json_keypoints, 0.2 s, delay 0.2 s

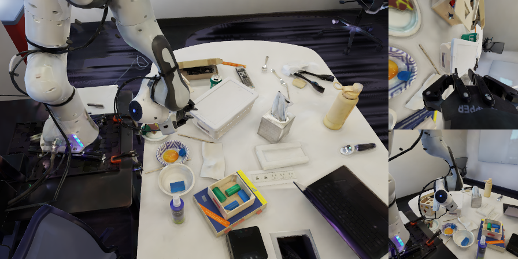R 464 60 193, 61 47 -63, 49 39 78, 37. Camera 353 -753 1087, 9 62 -78, 99 -14 0
{"arm": {"points": [390.1, 2.6, 268.6, 449.8, 48.4, 170.9, 477.8, 70.6, 214.8]}}

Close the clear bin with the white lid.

{"arm": {"points": [379.8, -4.7, 309.6, 439.6, 40.3, 211.6, 468.3, 61.7, 255.3]}}
